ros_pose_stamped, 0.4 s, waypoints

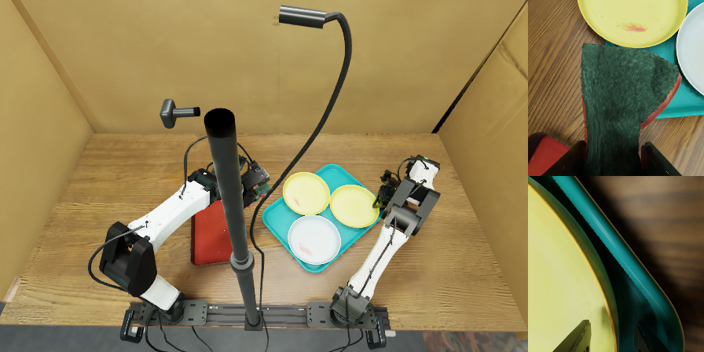R 378 -441 24, 0 40 -91, -3 -91 -40, 23. L 321 18 197, 34 -45 -82, -82 -57 -3, 33. Camera -163 -40 994, 57 2 -82, 2 -100 -2
right_pose: {position: {x: 0.3782, y: -0.4411, z: 0.0237}, orientation: {x: -0.978, y: 0.016, z: 0.005, w: 0.206}}
right_gripper: {position: 0.0225}
left_pose: {position: {x: 0.3206, y: 0.0179, z: 0.1967}, orientation: {x: 0.844, y: -0.447, z: 0.269, w: 0.123}}
left_gripper: {position: 0.0325}

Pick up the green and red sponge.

right_pose: {position: {x: 0.3941, y: -0.4389, z: 0.0871}, orientation: {x: -0.979, y: -0.009, z: -0.005, w: 0.205}}
right_gripper: {position: 0.0382}
left_pose: {position: {x: 0.3206, y: 0.0179, z: 0.1968}, orientation: {x: 0.844, y: -0.447, z: 0.269, w: 0.123}}
left_gripper: {position: 0.0000}
